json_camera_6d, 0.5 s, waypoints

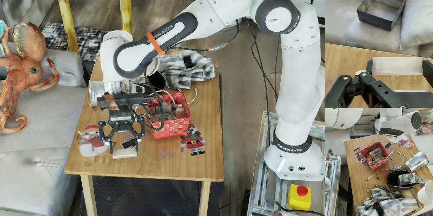R -117 133 1300, 9 99 6, -99 10 -6, 74. Camera 1066, 0 -72 -70
{"arm": {"position": [-0.117, 0.133, 1.300], "rotation": [0.063, 0.053, -0.997, -0.993, 0.098, -0.058], "gripper": 0.074}}

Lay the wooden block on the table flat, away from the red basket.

{"arm": {"position": [-0.101, 0.165, 1.323], "rotation": [0.083, 0.033, -0.996, -0.994, 0.077, -0.081], "gripper": 0.035}}
